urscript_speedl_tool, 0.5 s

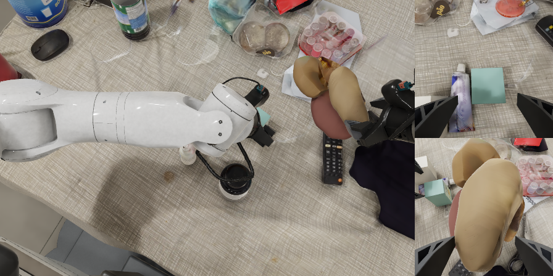R 306 758 300, -34 82 46, 81 0 59, 67. L 96 850 327, 29 89 35, 75 1 -66, 78. Camera 951, 0 95 32, 100 0 0

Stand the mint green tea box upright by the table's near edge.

speedl(in_tool([0.001, 0.000, 0.001, 0.00, 0.00, 0.00]), a=5) # right
rq_move(182) # right
speedl(in_tool([-0.003, 0.002, 0.048, 0.01, -0.01, -0.05]), a=5) # left
rq_move(37) # left
